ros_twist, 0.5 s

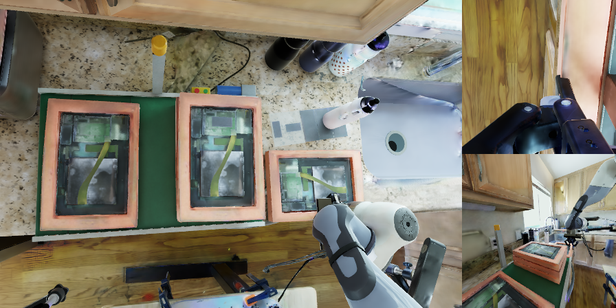R 375 -313 45, 0 1 -100, 100 0 0, 25. Camera 452 199 934, 13 -25 -96, -4 -97 24

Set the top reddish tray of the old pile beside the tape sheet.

twist: {linear: {x: 0.000, y: 0.000, z: -0.001}, angular: {x: 0.00, y: 0.00, z: 0.00}}
gripper: {position: 0.004}
